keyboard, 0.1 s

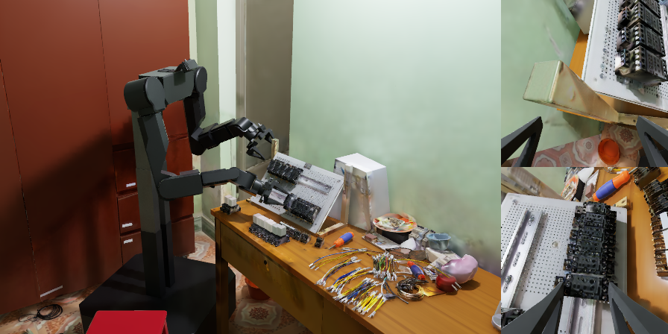R 137 772 1740, 91 39 -17, -42 76 -50, 46. L 86 669 2044, 73 62 -29, -61 39 -69, 99. Camera 874, 0 34 94, 100 0 0

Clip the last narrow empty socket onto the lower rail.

R> d1 f1 x15
